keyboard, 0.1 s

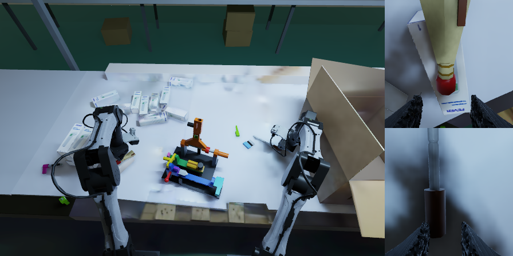R 441 827 548, -10 94 31, 60 -19 77, 30. L -343 774 459, -16 97 -16, 67 -1 -74, 44. Camera 872, -1 78 62, 100 1 0

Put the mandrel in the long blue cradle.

R> a1 f1 x1 L> x1
